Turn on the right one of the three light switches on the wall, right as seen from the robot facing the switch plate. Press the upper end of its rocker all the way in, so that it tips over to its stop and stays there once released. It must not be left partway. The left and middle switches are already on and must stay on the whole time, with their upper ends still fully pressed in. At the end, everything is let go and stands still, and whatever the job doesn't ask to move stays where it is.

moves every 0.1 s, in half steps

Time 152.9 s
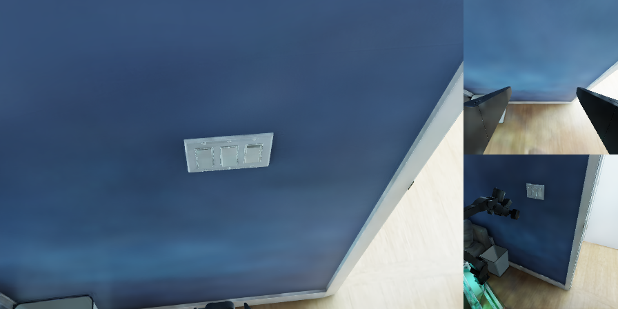C559 R493719302493562578600500509087

R508482515507500502460
R518468529514500501460
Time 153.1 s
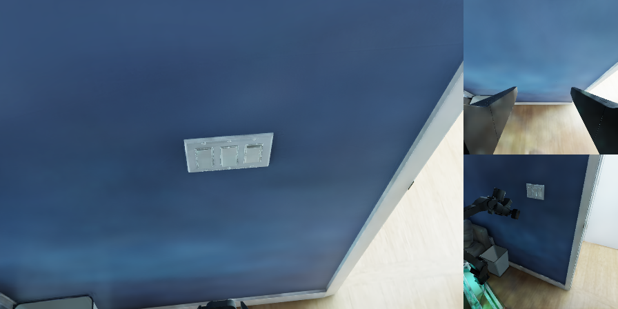C559 R494717304493560579600500509061

R527444551524500503460
R532432565530500503460
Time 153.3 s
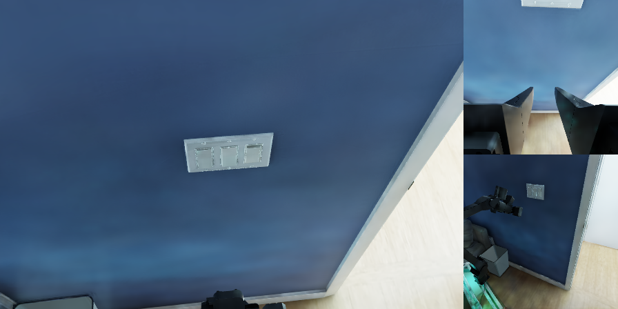C559 R497712310492553584600500509021

R538422577534500504472
R536422581535500503486
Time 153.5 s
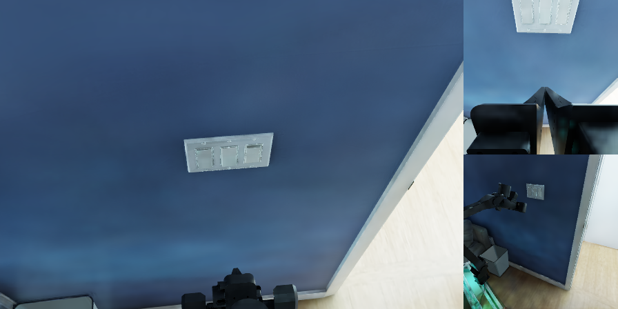C559 R501704318492542590600501509000

R533426586535500503500
R533430589535500503500
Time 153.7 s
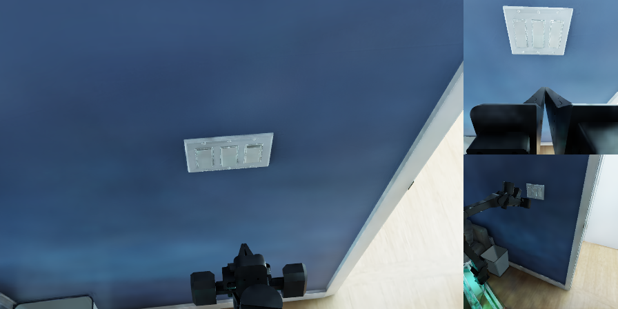C559 R504699324492534594600501508000

R528436596534500504500
R524442600534500504500
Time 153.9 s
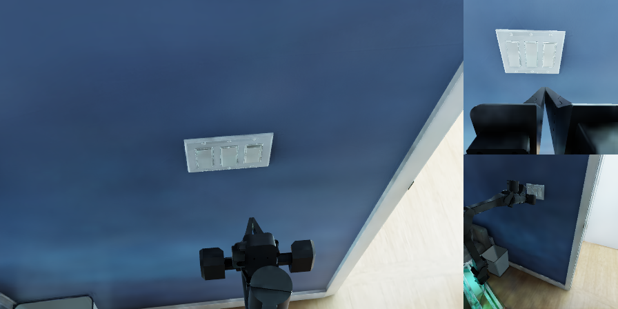C559 R508691337491519598600501509000

R514458595531500504500
R507470588528500501500
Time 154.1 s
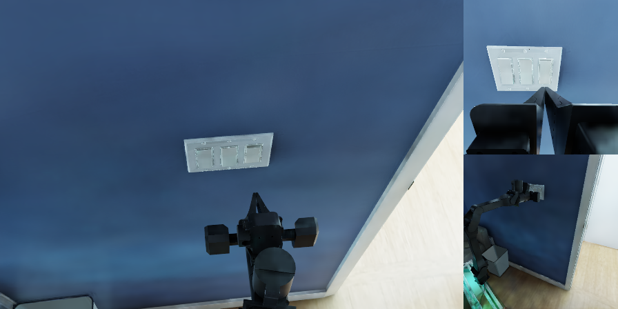C559 R509687347491509599600501509000

R504484567521500502500
R501494551515500502500
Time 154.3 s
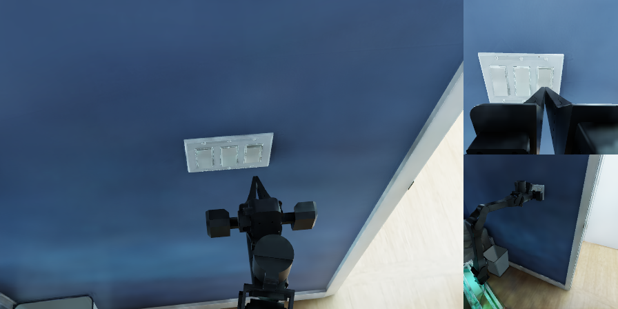C559 R509686352491503600600501509000

R500496524508500500500
R498498507
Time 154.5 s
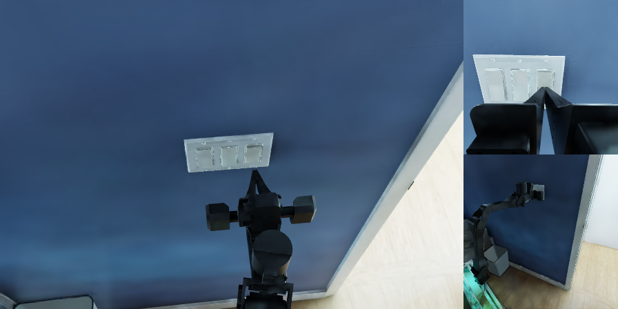C559 R509686355491500600600501509000

hold
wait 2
R502496514
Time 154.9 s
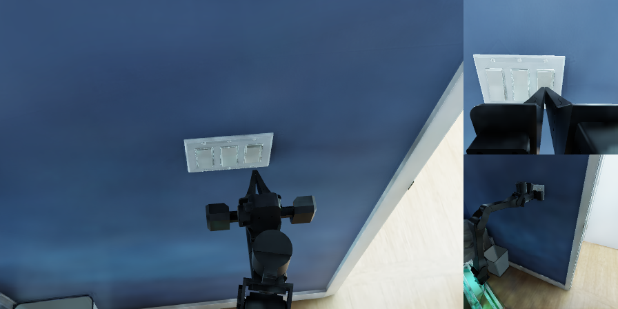C559 R509686356491499600600501509000

R503494530
R501500537
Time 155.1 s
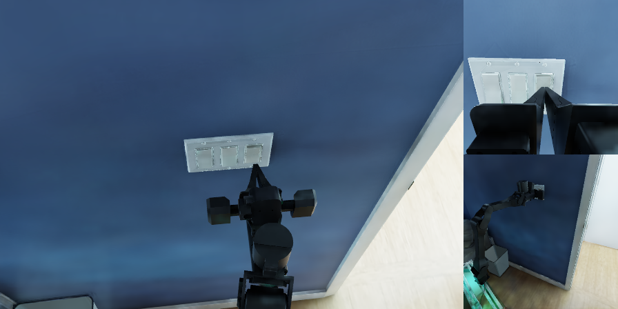C559 R509685359491499600600501509000

R498502534
R499500528
